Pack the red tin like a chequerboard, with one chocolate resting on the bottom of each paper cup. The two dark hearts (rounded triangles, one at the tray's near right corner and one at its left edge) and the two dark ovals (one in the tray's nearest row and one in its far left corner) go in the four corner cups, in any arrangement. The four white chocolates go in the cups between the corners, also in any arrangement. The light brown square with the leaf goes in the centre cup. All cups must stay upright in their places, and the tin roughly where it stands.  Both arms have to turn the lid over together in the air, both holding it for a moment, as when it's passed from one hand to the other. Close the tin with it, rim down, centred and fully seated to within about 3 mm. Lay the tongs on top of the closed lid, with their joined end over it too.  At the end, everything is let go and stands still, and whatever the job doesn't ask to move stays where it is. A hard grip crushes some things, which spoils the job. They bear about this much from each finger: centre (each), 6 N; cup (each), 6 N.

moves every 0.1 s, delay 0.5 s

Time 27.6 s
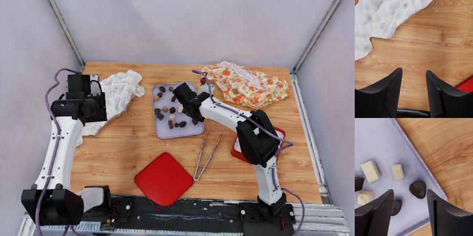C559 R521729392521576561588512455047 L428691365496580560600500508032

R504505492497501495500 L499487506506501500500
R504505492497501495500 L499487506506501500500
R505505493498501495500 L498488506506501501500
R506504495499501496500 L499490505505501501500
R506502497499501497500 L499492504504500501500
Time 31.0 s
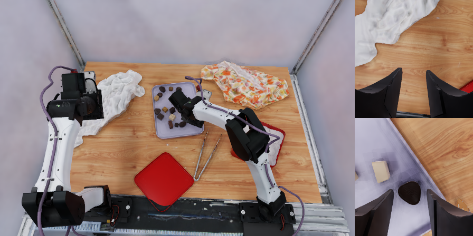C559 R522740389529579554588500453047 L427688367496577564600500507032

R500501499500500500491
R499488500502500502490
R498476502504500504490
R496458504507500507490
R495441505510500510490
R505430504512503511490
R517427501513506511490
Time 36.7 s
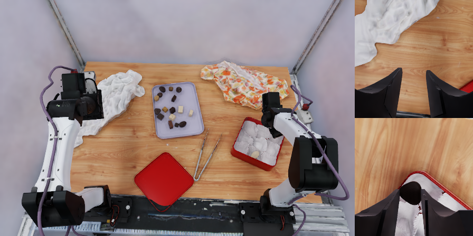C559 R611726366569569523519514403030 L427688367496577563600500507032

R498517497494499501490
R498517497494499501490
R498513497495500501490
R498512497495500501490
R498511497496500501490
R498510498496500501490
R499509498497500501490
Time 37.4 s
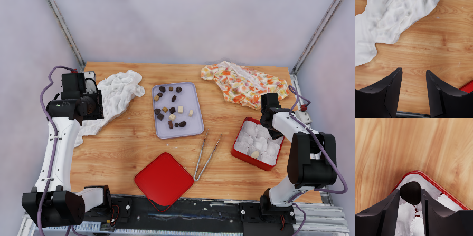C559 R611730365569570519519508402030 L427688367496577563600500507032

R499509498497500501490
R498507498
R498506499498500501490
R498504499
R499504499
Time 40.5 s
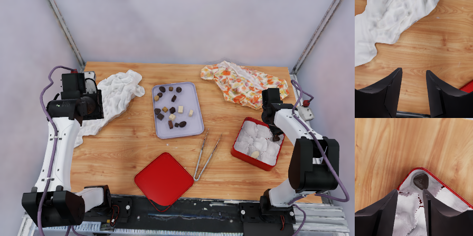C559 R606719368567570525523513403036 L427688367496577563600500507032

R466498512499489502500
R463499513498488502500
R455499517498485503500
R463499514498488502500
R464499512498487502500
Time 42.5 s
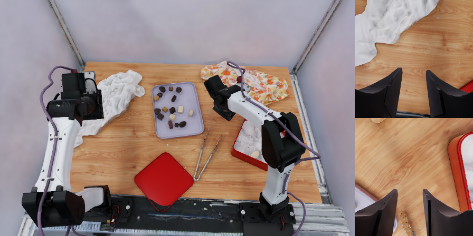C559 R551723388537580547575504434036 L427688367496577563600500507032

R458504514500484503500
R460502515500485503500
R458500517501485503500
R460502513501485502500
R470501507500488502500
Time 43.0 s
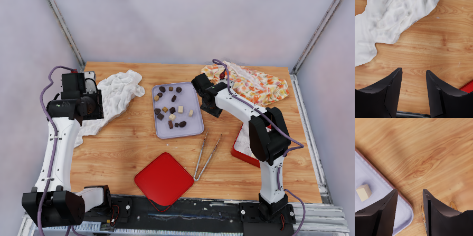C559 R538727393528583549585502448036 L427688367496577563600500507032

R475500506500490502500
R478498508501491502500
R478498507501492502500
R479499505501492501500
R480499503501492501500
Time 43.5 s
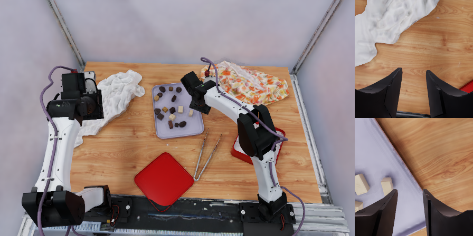C559 R527730397519584551592503461036 L427688367496577563600500507032

R482498503500493501500
R482498503500493501500
R482498504501493502500
R485498501501494501500
R488498500501495501500
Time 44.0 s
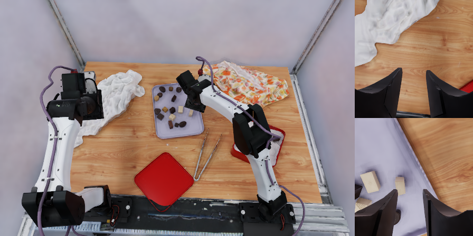C559 R522731400515584552594504466036 L427688367496577563600500507032

R489496501501496501500
R490496502501497502500
R491496502501497502500
R491497501501497501500
R492497501501498501500
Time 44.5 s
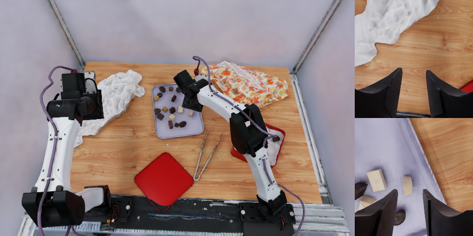C559 R519732401513585551595503470036 L427688367496577563600500507032

R493497501
R496499500
hold
hold
hold
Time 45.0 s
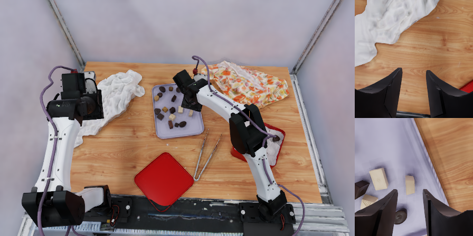C559 R518731401512585552596504472036 L427688367496577563600500507032

R502507500499500499500
R502512500
R502513500498500498500
R502514499
R502513499498500498500
R502511499
R502509500
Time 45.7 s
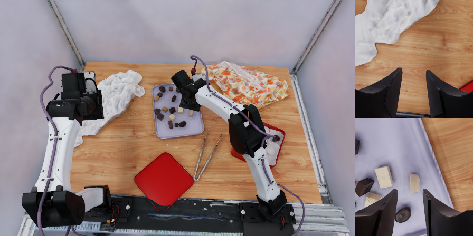C559 R517731401511585552596504473036 L427688367496577563600500507032

R502510500499500499500
R502511499
R503511499499501499500
R502510499
R503509499
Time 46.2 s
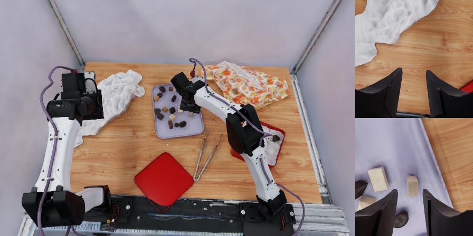C559 R517735400513586550596501473036 L427688367496577563600500507032

R503508499
R503506499
R503506499
R503506499
R503505499
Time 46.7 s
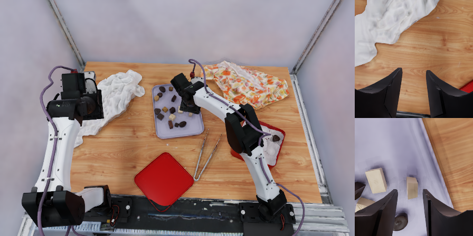C559 R517737400513586549596501473036 L427688367496577563600500507032

R502503499
R501501501
R501500501
hold
hold
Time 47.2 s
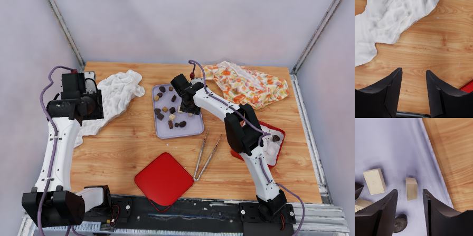C559 R517738400513586549596500473036 L427688367496577563600500507032

R501500500500500500471
R501500500499500499471
R501500500500500500480
R501500500500500500494
R501500500500500500494
R501500500499500500494
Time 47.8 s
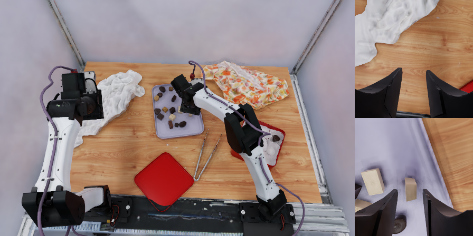C559 R517739400513586549596500473027 L427688367496577563600500507032

R500487501502500501490
R499474502504500503490
R497457504507500505490
R497439506510500508490
R507428500512499509490
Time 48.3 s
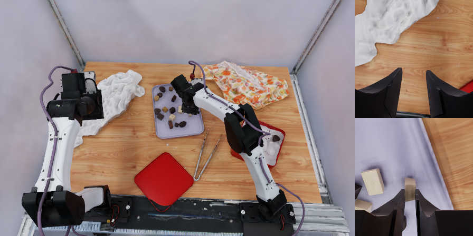C559 R517739400513586549596500473014 L427688367496577563600500507032

R519422494513498510490
R531437486511496508490
R536454487509495506490
R537471488507494504490
R526481492505494503490
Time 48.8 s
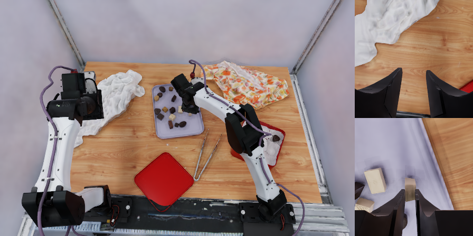C559 R517733400511585552596503474014 L427688367496577563600500507032

R523484490505493504490
R524481489506492504490
R531480484507492504490
R525476490507493504490
R524476492508493505490
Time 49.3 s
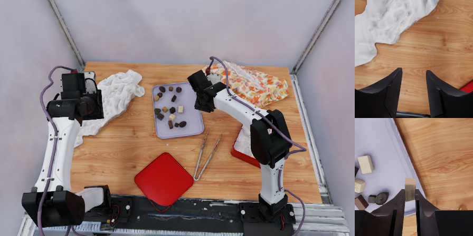C559 R532722392508583556597507475014 L427688367496577563600500507032

R524480492508492504490
R530487484506492503490
R525485489506493503490
R524483491507492504490
R524484490507491504490
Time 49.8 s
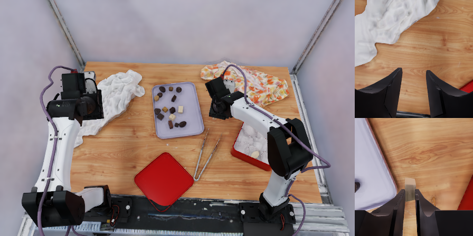C559 R544720385505582557597508479014 L427688367496577563600500507032

R531488484506491503490
R525486488506492502490
R523488490507491502490
R521492491506490502490
R523498488505490502490
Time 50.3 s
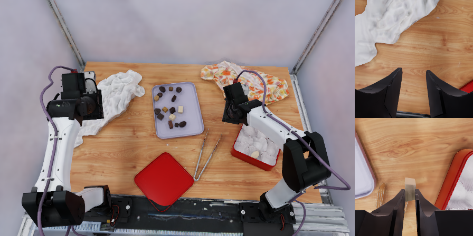C559 R557721377502582557598510483014 L427688367496577563600500507032

R522496490505491502490
R511492496507492502490
R501495501507492502490
R496499505507493502490
R495503506506495502490
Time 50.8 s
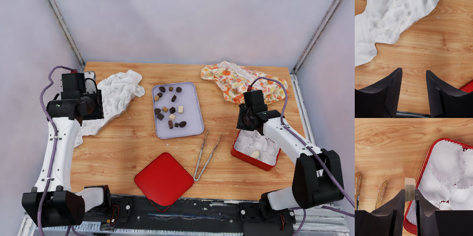C559 R570722370499582557599510487014 L427688367496577563600500507032

R495502506506496502490
R496501507506496502490
R497502507505496501490
R497502507505497501490
R498503507504497501490
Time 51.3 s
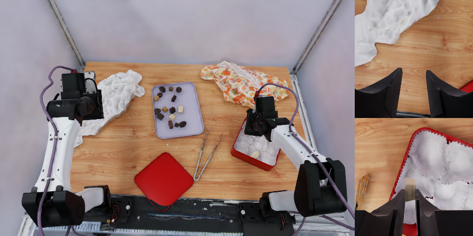C559 R574725366497582558599510490014 L427688367496577563600500507032

R498502506504497502490
R498500506504497501490
R497497506504497502490
R496496506504497501490
R496496506504497501490
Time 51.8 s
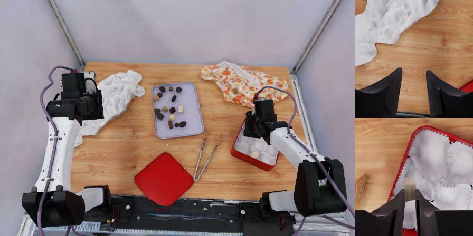C559 R574728367497581559599511491014 L427688367496577563600500507032

R497496505503497501490
R497496504503497501490
R497497503502498501490
R499498502
hold
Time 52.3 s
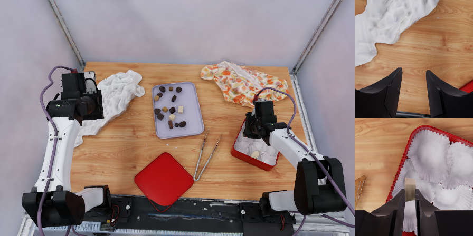C559 R574728367496580560599511492014 L427688367496577563600500507032

hold
hold
hold
R501508498497501500490
R501515496494501499490
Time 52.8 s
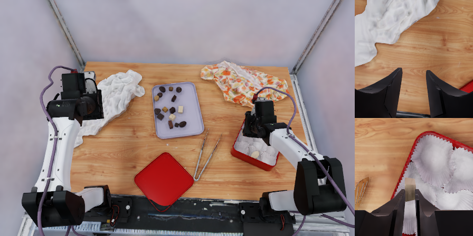C559 R573728368494578562599512495014 L427688367496577563600500507032

R501517496494501499490
R501519495493500499490
R501516496494500499490
R501514497494500499490
R501513497495501499490
R501511497496501500490
R500510497496501500490
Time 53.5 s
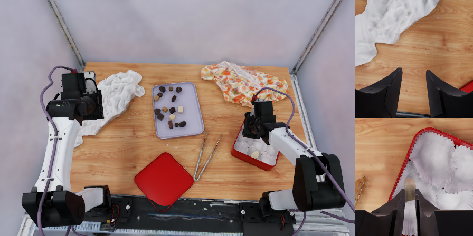C559 R574732367494581558599511494014 L427688367496577563600500507032

R500509498496500500490
R500510497496500500490
R500509497496500500490
R500506498
R500504499
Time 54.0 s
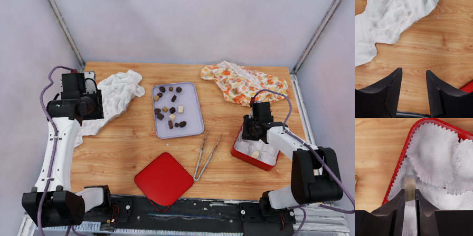C559 R574735366495584554599510493014 L427688367496577563600500507032

R500503499
R500502499
R500502499
hold
hold
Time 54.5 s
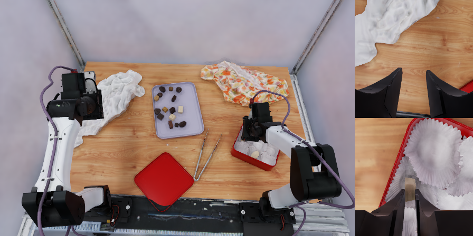C559 R574737366495586552599510493014 L427688367496577563600500507032

hold
hold
hold
R500499500500501500514
R500499500500501500506
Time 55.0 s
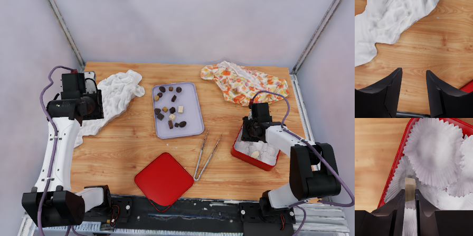C559 R574738365495586551599510493014 L427688367496577563600500507032

hold
hold
hold
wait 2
R500484505506500500500
R499469509512500501500
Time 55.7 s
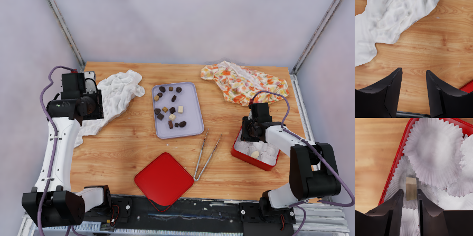C559 R574738365495586550599510493019 L427688367496577563600500507032

R499446510514500502514
R499428511514500502514
R486443514509500502510
R473469516503500501500
R463498513497501501500
R468511507494501500500
R471510511496503500500
R472504517499504501500
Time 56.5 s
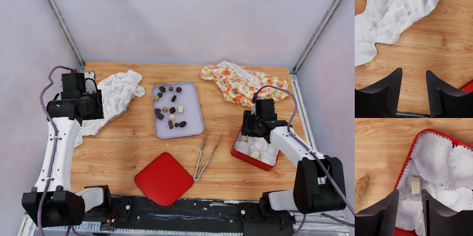C559 R573720370494577563599513495033 L427688367496577563600500507032

R464502523501504501500
R469503519
R469504519501503501500
R468503522502503501500
R462503527502503501500
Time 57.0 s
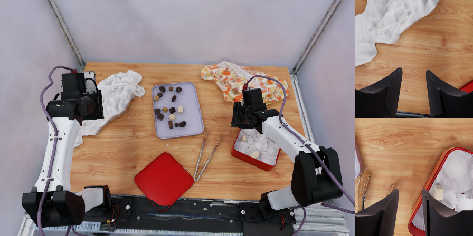C559 R561720375491580559599514496033 L427688367496577563600500507032

R467503521502503501500
R467505520501503501500
R468504520501503501500
R462504525501503501500
R468506518
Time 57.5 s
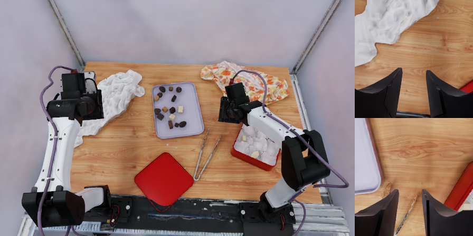C559 R547723383490581558599515495033 L427688367496577563600500507032

R469508515
R469508514499503500500
R463507519
R469507515
R469509513
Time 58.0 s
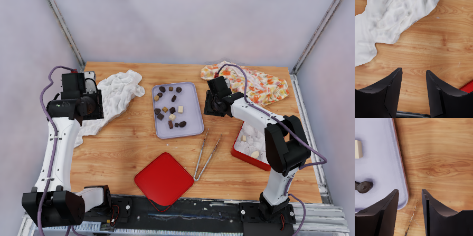C559 R533725392488581558598518495033 L427688367496577563600500507032

R471509513499502499500
R470507516
R472508513499502499500
R482508506498502498500
R485507504498502498500
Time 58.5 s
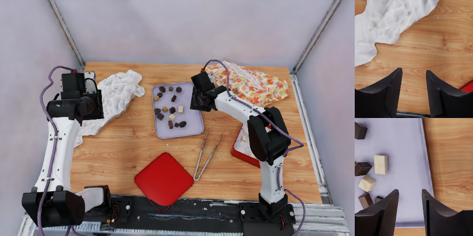C559 R521728399487581557598519494033 L427688367496577563600500507032

R488506503
R488505504
R488506502
R490507501
R491506501
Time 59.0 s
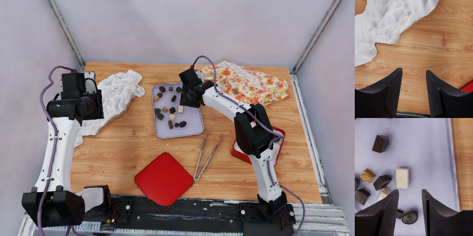C559 R511729405486581556598521494033 L427688367496577563600500507032

R491505502500501499500
R491505502
R492505501
R494504499
R496504498
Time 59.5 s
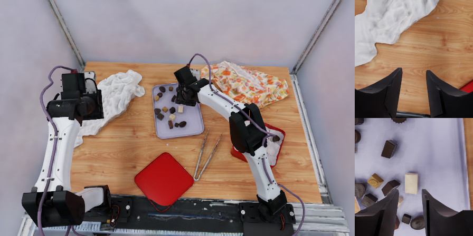C559 R507730407486582556598521493033 L427688367496577563600500507032

R497503497
R497503498
R497503498
R497503499
R498502500
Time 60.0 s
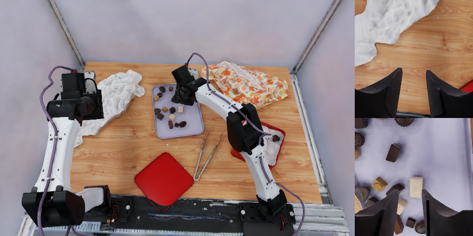C559 R505731408486582556597521493033 L427688367496577563600500507032

hold
hold
R502499501
hold
hold
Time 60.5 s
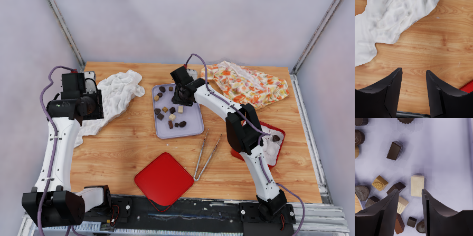C559 R504731408487582556598520493033 L427688367496577563600500507032

R501507499499500499500
R502513499498500498500
R502515498497500498500
R502518498497500498500
R502516498497500498500
R502512499
R501510499
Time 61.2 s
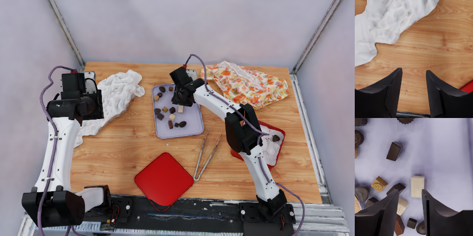C559 R504732408488582556598520492033 L427688367496577563600500507032

R501509499498500499500
R502511499
R502511498
R502510498498500499500
R502508498
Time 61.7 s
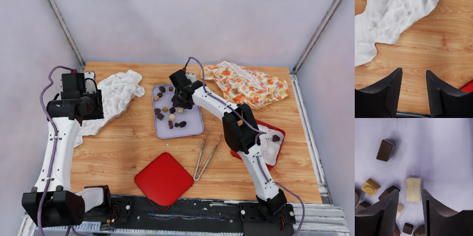C559 R505737407490584553598517492033 L427688367496577563600500507032

R502508498
R502507498
R502506499
R502506499
R502506499
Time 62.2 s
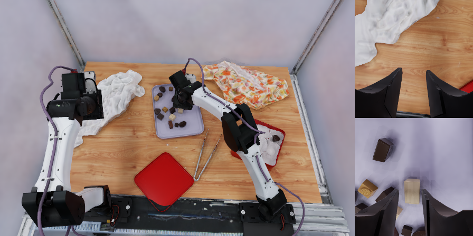C559 R505739407491585552598516491033 L427688367496577563600500507032

R501506499
R501505499
R501503499
R501502499
hold
hold
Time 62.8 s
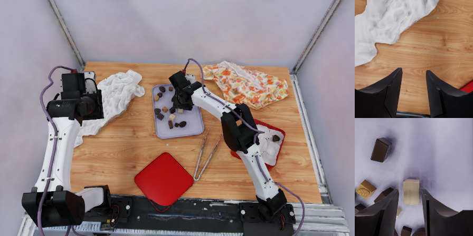C559 R505740407491585552598516491033 L427688367496577563600500507032

hold
hold
hold
R499498501
R499498501
R499498501500500500478
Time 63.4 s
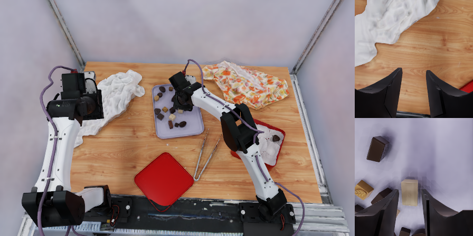C559 R505741406491586551598515491033 L427688367496577563600500507032

R499498501500500500478
R499498501500500500484
R499498501500500500490
R499498501500500500490
R499498501500500500490
R499486502502500502490
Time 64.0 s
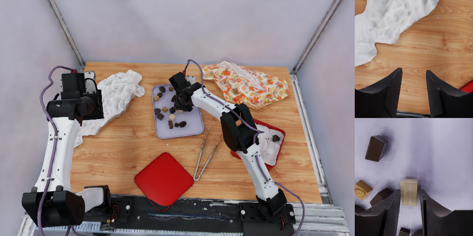C559 R505741406491586551598515491022 L427688367496577563600500507032

R498474503504500503490
R498458503507500505490
R496441504509500507490
R505429502511500508490
R515422500513501508490
R530436493511501505490
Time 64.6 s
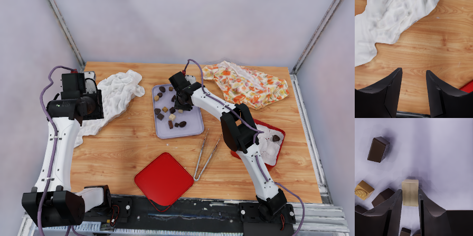C559 R505741407491585551598516491022 L427688367496577563600500507032

R538453491509501503490
R545470492507502501490
R534481495506500500490
R533483494506499499490
R532480492507498500490
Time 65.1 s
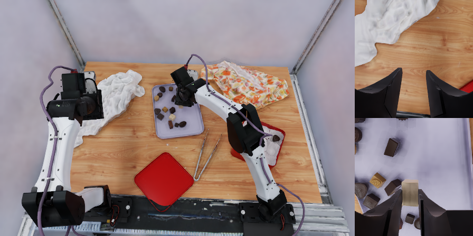C559 R507725405487581558597521492022 L427688367496577563600500507032

R540479488507499499490
R530475492507498500490
R532475495508499501490
R533480494508498500490
R539488486506498499490
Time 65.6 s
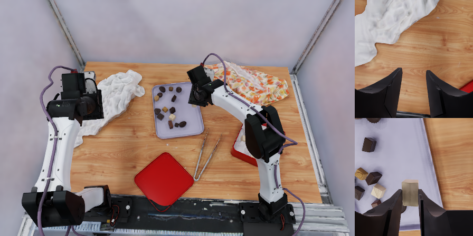C559 R522723401492581559597519488022 L427688367496577563600500507032

R532487489506498499490
R531484492507498500490
R531485491508497500490
R538489487507497499490
R531489490506498499490
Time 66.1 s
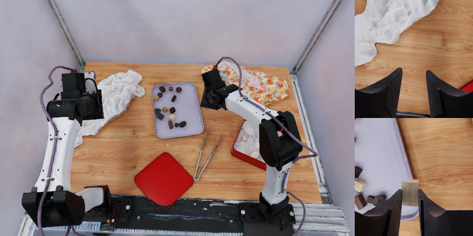C559 R537721395495580560597517485022 L427688367496577563600500507032

R531487492507498499490
R531488491507497499490
R538492485506497498490
R531491489505497498490
R531489491506497498490
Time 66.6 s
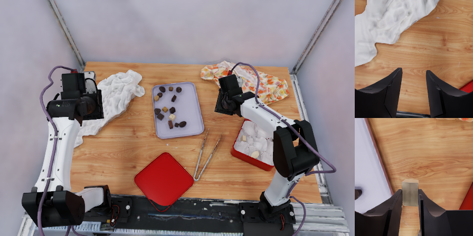C559 R552720390498579561597516483022 L427688367496577563600500507032

R531491490506496498490
R537495484505497497490
R530494488505497498490
R530492490506497498490
R531493490506496498490
